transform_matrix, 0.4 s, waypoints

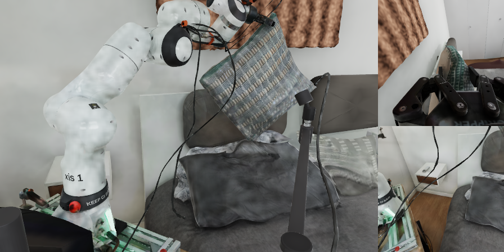R 908 -271 873, 83 -50 -23, -55 -81 -23, 54. Camera -457 -546 830, 84 43 -33, 45 -89 0
matrix: 0.076 -0.547 0.834 0.908 -0.316 -0.806 -0.500 -0.271 0.946 -0.225 -0.234 0.873; gripper: 0.054

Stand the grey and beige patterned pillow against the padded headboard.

matrix: 0.081 -0.546 0.834 0.902 -0.316 -0.807 -0.498 -0.290 0.945 -0.223 -0.238 0.872; gripper: 0.014
